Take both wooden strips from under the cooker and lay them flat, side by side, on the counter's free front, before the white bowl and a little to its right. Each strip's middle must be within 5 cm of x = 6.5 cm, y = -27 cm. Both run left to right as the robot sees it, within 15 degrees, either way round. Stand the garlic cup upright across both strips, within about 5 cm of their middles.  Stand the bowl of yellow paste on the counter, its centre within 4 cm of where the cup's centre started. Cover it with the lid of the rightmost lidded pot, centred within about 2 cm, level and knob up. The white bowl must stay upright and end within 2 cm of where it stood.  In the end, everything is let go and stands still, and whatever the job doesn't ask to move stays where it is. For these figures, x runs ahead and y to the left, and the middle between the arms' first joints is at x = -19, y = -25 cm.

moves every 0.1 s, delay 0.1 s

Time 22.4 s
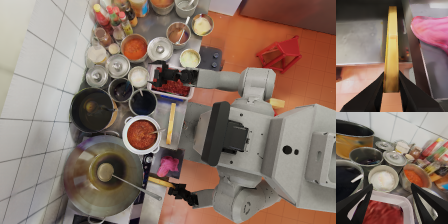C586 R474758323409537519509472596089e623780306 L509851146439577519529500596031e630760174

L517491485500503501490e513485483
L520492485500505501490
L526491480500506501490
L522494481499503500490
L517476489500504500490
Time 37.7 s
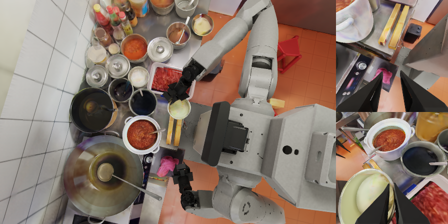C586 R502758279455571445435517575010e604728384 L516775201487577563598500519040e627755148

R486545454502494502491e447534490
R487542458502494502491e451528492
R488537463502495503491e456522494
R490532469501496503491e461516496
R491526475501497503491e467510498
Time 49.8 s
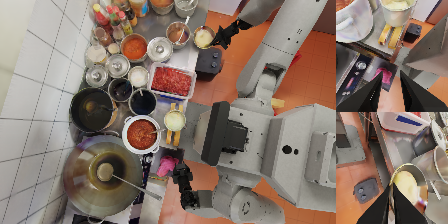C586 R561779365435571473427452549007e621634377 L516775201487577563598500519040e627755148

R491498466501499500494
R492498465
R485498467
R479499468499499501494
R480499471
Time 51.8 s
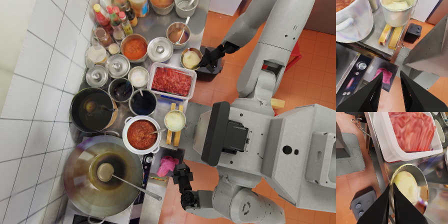C586 R544784339436571472426452547007e616648385 L516775201487577563598500519040e627755148

hold
R500500500500500500540
R500500500500500500540
R500500500500500500537
R500500499500500501517
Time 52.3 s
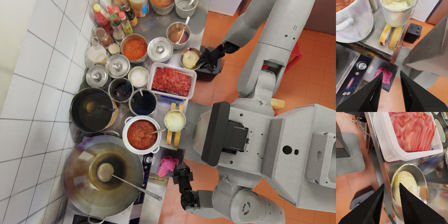C586 R544784339436571472426452546047e616648385 L516775201487577563598500519040e627755148

R500500499500500500505
hold
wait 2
R506484504
R507480505
R511470510
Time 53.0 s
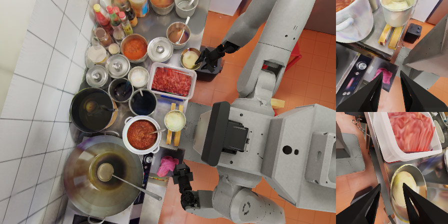C586 R545781339436571472426451546051e616644383 L516775201487577563598500519040e627755148

R510476508500500499500
R493474512498499493500
R475469516496498487500
R463468518497498489500
R470477517498499489500
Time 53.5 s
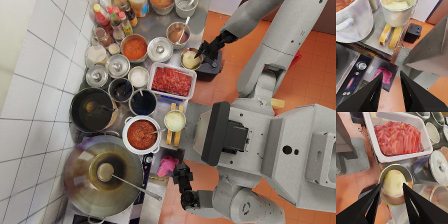C586 R538767345446577467419464547051e615629376 L516775201487577563598500519040e627755148

R476486512497500489500
R472488513498500490500
R470489513498500491500e484499504
R471490512498501491500e483502506
R472494511499502491500
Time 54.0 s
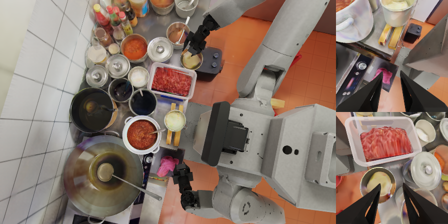C586 R523759351460584463414481548051e609626376 L516775201487577563598500519040e627755148

R470496510499502492500
R468497509499502493500
R468499509499503494500
R469501508499503494500
R471502507499503494500
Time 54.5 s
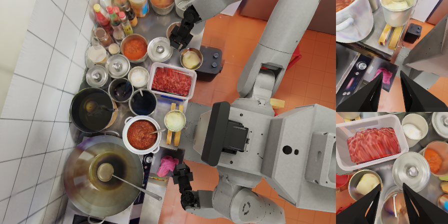C586 R507756356469588464415491551051e602632381 L516775201487577563598500519040e627755148

R482503505499502496500
R487504504499502497500
R488503504499502496500
R485501502499501497500
R488502503e495514507
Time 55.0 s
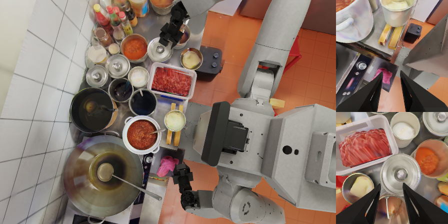C586 R497755358473589464416495554051e597638386 L516775201487577563598500519040e627755148

R493503502500501497500e497513506
R494502500
R493502501
R494502502499501498500
R494502502
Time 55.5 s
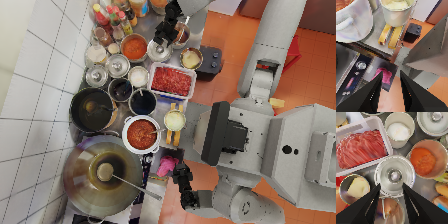C586 R493755359475590465416498555051e595643388 L516775201487577563598500519040e627755148

R496502501
R498502500
R501502499
R501502499
R501502499
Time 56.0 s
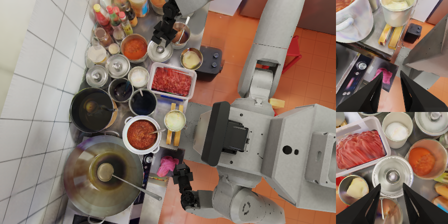C586 R492756360475590464417499555051e594644388 L516775201487577563598500519040e627755148

R501502499
hold
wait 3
R498509499
R496516498501500499500
R497520498
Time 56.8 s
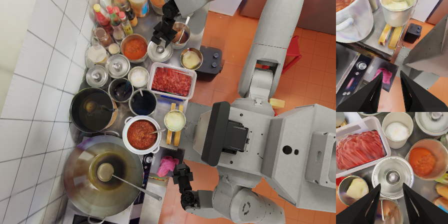C586 R491758359476590464417499555051e593646389 L516775201487577563598500519040e627755148

R500518498
R499513499
R498509499
R498508500
R499509499
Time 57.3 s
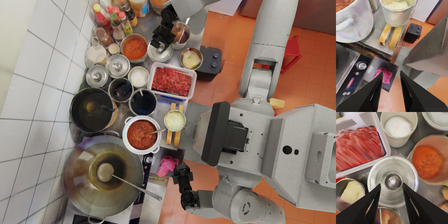C586 R491764358477590464417501555051e591652391 L516775201487577563598500519040e627755148

R499509499
R499508499
R499506500
R499503501
R499501501
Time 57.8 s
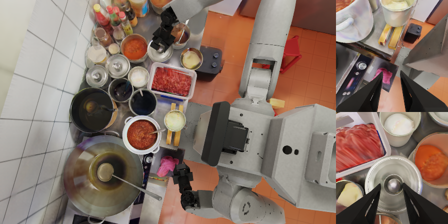C586 R490767357477590464417501555051e590655392 L516775201487577563598500519040e627755148

hold
hold
hold
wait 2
R500501501500500500460
R499500501500500500460
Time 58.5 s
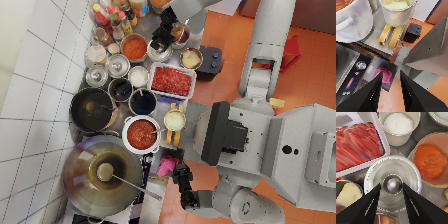C586 R490767358477591465417500555038e590655392 L516775201487577563598500519040e627755148

R499500500500500500462
R501501499499500500471
R500499499498500501471
R499497499497500503471
R499496499495500504490
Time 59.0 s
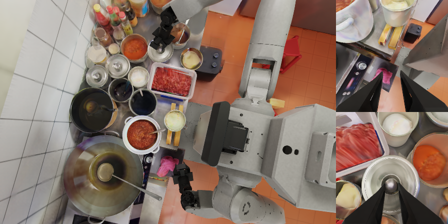C586 R489767358475590463416499555029e591655392 L516775201487577563598500519040e627755148

R498495499495501504490
R497495497496501504490
R495495496496500504490
R494496496498500503490
R494496495
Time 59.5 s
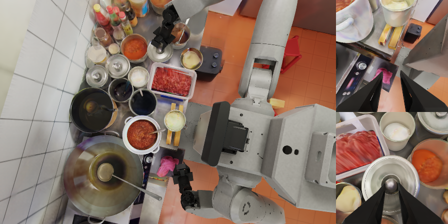C586 R489765357471586458417499555029e593656392 L516775201487577563598500519040e627755148

R496493496502500499490
R495489498504500497490
R501484499505500495490
R507482501506500494490
R505487501504500496490
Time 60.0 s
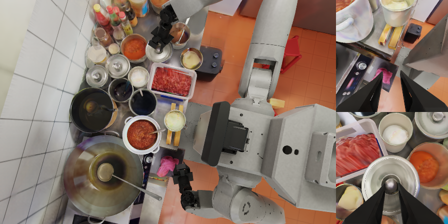C586 R489761356475590463417500556029e592653392 L516775201487577563598500519040e627755148

R499492502
R499498501
hold
hold
R515499498
R530500495
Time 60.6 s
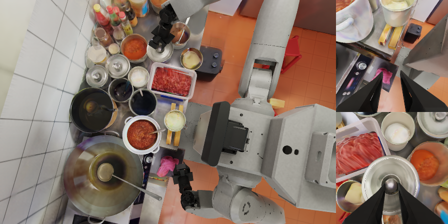C586 R490759356476590464417501556029e592648390 L516775201487577563598500519040e627755148

R537497494
R520491495
R516490498502499503490
R526495498
R538498497
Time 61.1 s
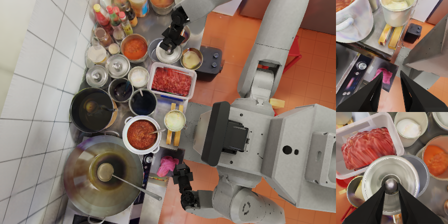C586 R506760354476591465418501557029e599639385 L516775201487577563598500519040e627755148

R523495496e514483489
R520494498e514484488
R526495497
R537498496
R523496497
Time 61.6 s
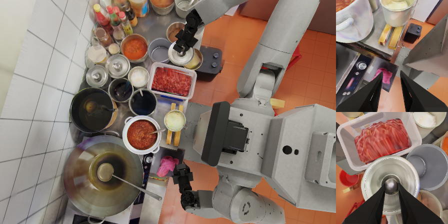C586 R523761350478590464417502556029e606630379 L516775201487577563598500519040e627755148

R521495499
R528497497
R538499498
R523496496
R512507501
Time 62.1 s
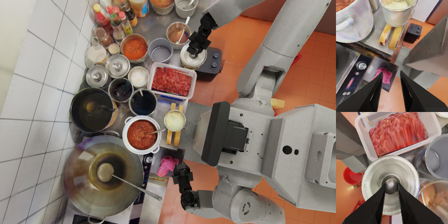C586 R537760348478591464417502556029e609623374 L516775201487577563598500519040e627755148

R509519504
R508517503
R501517500
R494517503
R493518504
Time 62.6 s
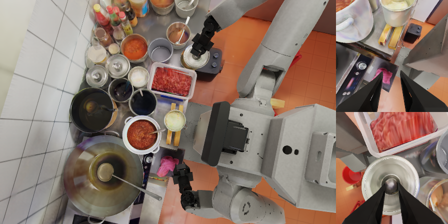C586 R538767350476591465417500556029e609625376 L516775201487577563598500519040e627755148

R497513502
R497510500
R496509501
R496509500
R497509500
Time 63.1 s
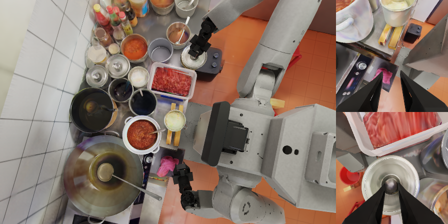C586 R537773350477591464417501556029e607632380 L516775201487577563598500519040e627755148

R496507499
R496507499
R495507499
R496506499
R498503500
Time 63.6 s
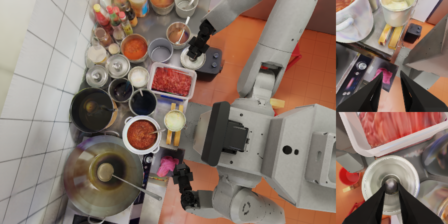C586 R535776350477590464417501556029e607635382 L516775201487577563598500519040e627755148

hold
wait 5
R499500500500500500517
R499500500500500500517
R500500500500500500516
hold
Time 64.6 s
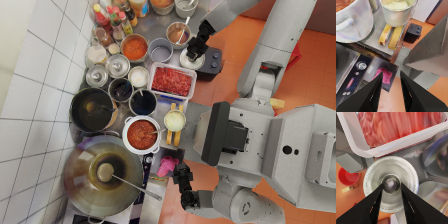C586 R535776349476590464417500556044e606635382 L516775201487577563598500519040e627755148

hold
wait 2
R502483503
R503466505
R506456514
R508455518
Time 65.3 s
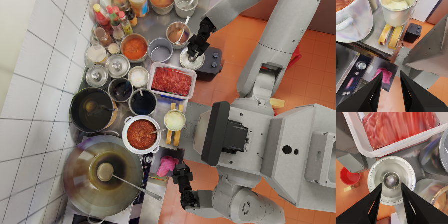C586 R536767351476590464417500555045e608628377 L516775201487577563598500519040e627755148

R511458519
R511459518
R506474512
R502489505
hold
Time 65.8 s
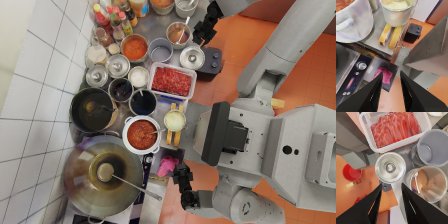C586 R540752359476591466417499556045e613613365 L516775201487577563598500519040e627755148

R500500497
hold
hold
hold
hold
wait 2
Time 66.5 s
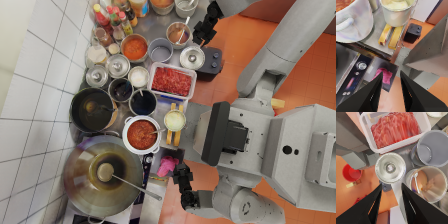C586 R540753358476591466417499556045e613613365 L516775201487577563598500519040e627755148

hold
hold
hold
hold
hold
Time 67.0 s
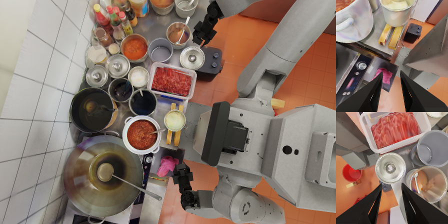C586 R540753358476591466417499556045e613613365 L516775201487577563598500519040e627755148

hold
hold
hold
hold
hold
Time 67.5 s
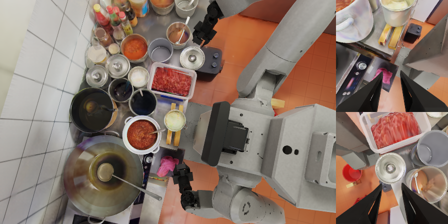C586 R540753358476591466417499556045e613613365 L516775201487577563598500519040e627755148

done
